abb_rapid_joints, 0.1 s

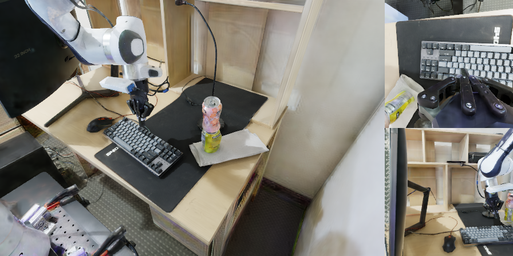R joints -26 17 35 -127 -21 125 26, 480 47 134, -22 -16 -96, 4 98 -18, 1. Camera 96 -457 623, 62 44 -65, 58 -81 0
MoveAbsJ [-26.1,16.6,35.2,-127.0,-21.2,125.1,25.9], vmax, fine, tool0;
g_MoveTo 0.6;

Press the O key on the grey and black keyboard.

MoveAbsJ [-21.8,23.5,32.7,-122.9,-26.5,122.7,33.1], vmax, fine, tool0;
g_MoveTo 0.2;
